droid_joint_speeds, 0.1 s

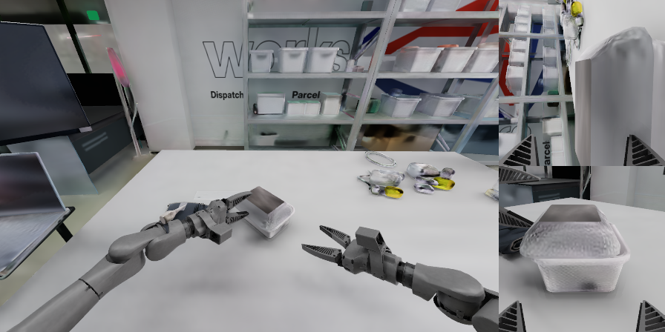R joints -113 -66 2 -110 46 12 20, 309 -206 95, 70 63 -34, 67 -74 0, 107. L joints 74 41 17 -104 54 -25 -7, 422 35 151, 67 -72 -20, -14 14 -98, 83. Base. Camera -118 25 639, 86 0 -50, 0 -100 0

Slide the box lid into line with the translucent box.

[0.00, 0.00, 0.00, 0.00, 0.00, 0.00, 0.00, 0.10, -0.07, -0.05, 0.04, 0.03, 0.02, 0.01, -0.03, 0.29, 0.000, 0.000, 0.00]
